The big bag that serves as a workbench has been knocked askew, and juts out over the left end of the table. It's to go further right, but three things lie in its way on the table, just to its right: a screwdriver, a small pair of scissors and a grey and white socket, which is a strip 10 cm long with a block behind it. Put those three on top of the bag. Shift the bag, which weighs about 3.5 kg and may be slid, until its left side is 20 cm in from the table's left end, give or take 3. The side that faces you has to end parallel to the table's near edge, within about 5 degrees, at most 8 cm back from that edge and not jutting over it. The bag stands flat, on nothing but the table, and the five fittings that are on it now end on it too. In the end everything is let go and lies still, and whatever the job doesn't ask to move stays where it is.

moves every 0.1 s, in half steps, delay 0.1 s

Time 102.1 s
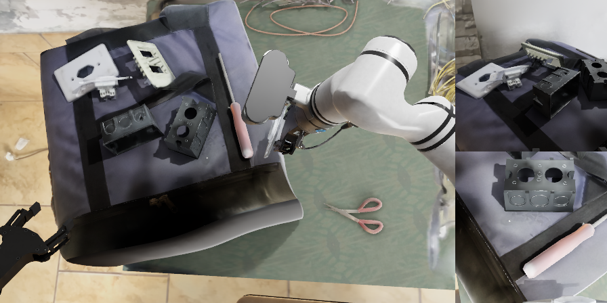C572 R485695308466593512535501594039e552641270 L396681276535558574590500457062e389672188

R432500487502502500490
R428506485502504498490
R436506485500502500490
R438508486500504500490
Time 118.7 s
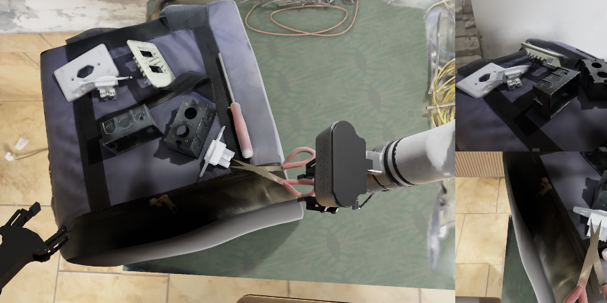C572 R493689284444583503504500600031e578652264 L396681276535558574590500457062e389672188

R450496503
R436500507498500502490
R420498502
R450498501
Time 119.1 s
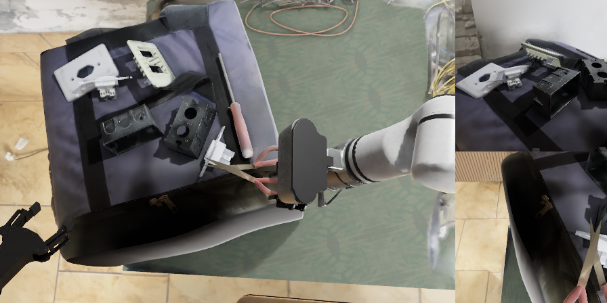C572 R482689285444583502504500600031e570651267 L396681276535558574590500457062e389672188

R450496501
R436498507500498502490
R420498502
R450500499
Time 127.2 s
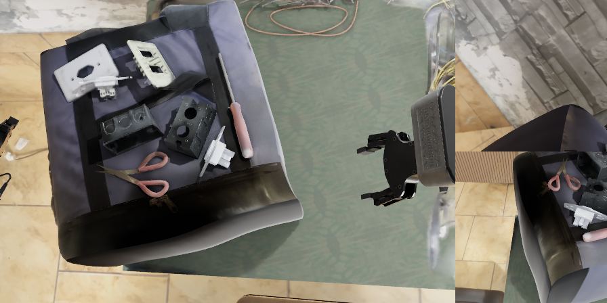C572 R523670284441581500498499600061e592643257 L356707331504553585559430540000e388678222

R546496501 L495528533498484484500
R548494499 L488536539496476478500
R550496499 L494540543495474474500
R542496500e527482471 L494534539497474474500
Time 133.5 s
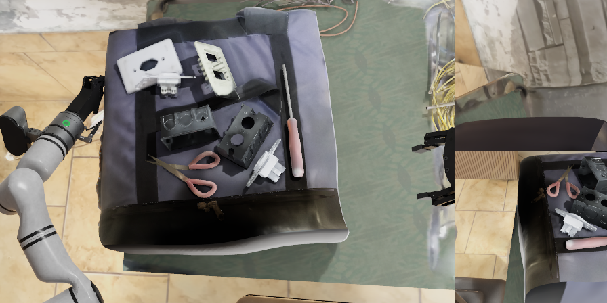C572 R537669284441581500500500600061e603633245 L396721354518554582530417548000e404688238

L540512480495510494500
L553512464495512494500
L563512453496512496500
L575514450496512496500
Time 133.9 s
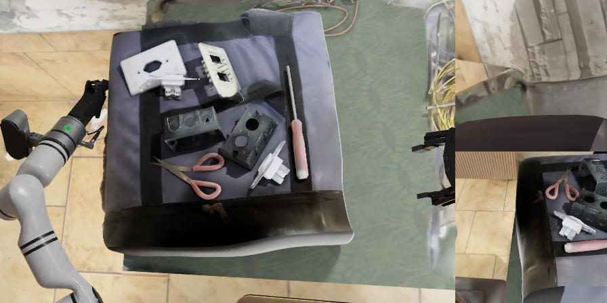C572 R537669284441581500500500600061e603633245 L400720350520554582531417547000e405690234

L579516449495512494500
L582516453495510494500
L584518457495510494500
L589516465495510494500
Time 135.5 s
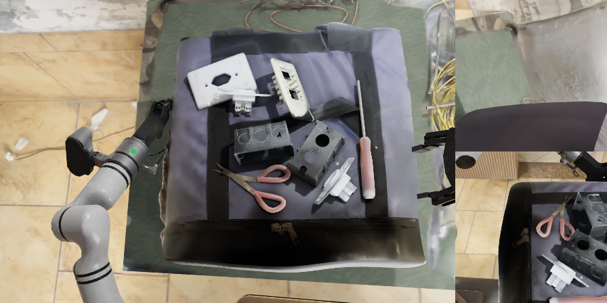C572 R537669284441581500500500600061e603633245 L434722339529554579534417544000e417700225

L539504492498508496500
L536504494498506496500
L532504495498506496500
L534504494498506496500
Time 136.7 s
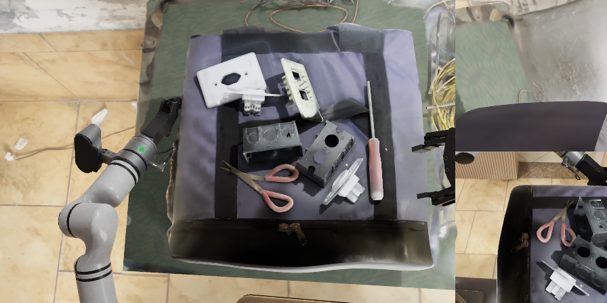C572 R537669284441581500500500600061e603633245 L438722339531554578534417544000e414698224

L525504491498506496500
L523504492498506496500
L523504492498504496500
L523504492498504496500
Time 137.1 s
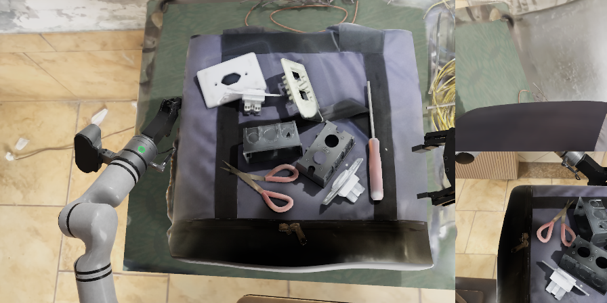C572 R537669284441581500500500600061e603633245 L438722339531554578534417544000e413698224

L523504492498504496500
L523504492498506496500
L523504492498506496500
L517502492498504496500
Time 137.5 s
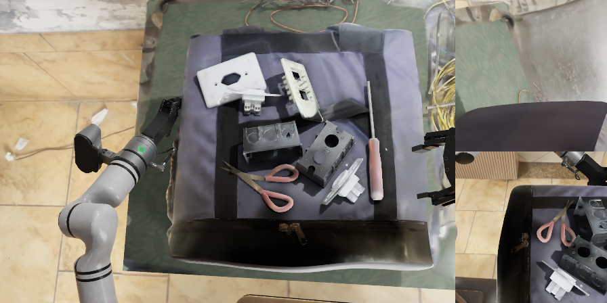C572 R537669284441581500500500600061e603633245 L438722339531554578535417544000e413698224

L509500493498504496500
L491496493498504496500
L474492497
L458478498498502500540
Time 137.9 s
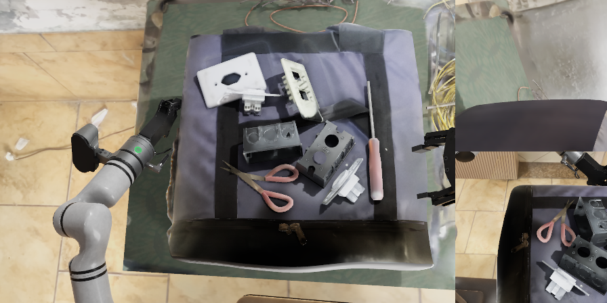C572 R537669284441581500500500600061e603633245 L437721339534554577534416543000e410696225

L443468498498500502540
L451446495500500502540
L457434492500500500534
L467416491500500502521
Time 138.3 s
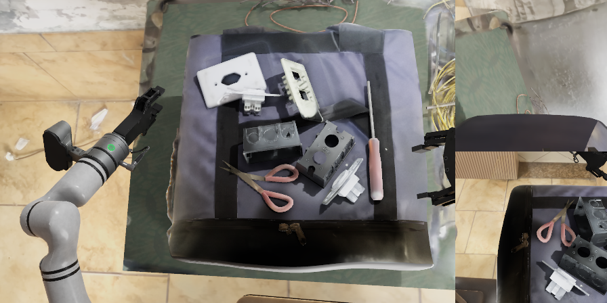C572 R537669284441581500500500600061e603633245 L428713338534554577533417544046e404692226

L469410489500500502510
L475414491
L475428493
L485450494
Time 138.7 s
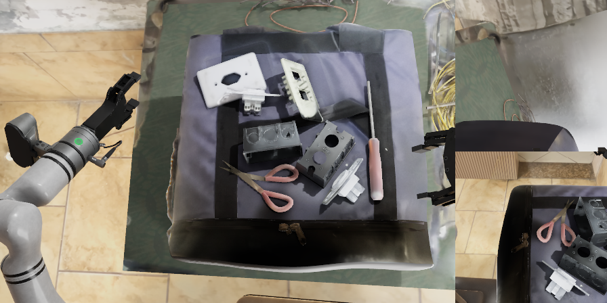C572 R537669284441581500500500600061e603633245 L421694336534554577533416544061e395684229

L489466495
L496486496
L498496500
hold
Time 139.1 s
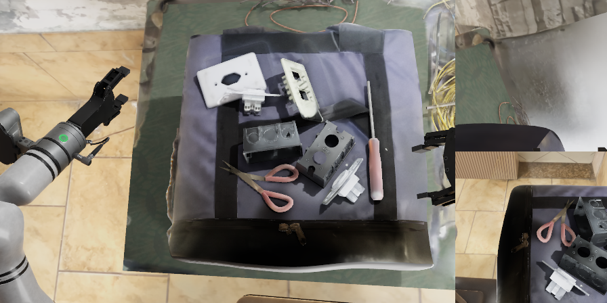C572 R537669284441581500500500600061e603633245 L420690336534554577534417543061e392680231

hold
hold
hold
hold
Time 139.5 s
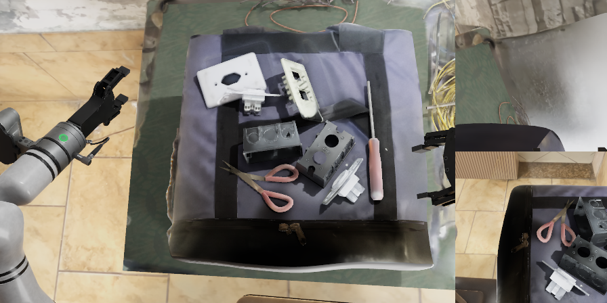C572 R537669284441581500500500600061e603633245 L420690336534554577534417544061e392680231

hold
hold
hold
hold
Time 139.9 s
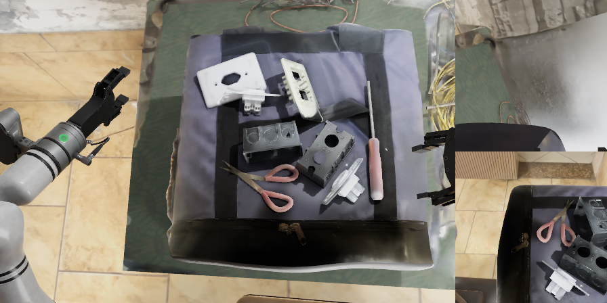C572 R537669284441581500500500600061e603633245 L420690336534554577534417544061e392680231

hold
hold
hold
hold
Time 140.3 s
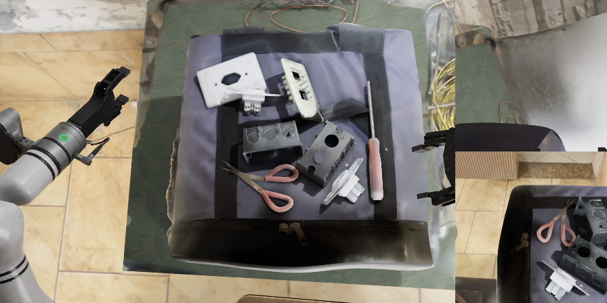C572 R537669284441581500500500600061e603633245 L420690336534554577534417544061e392680231

done
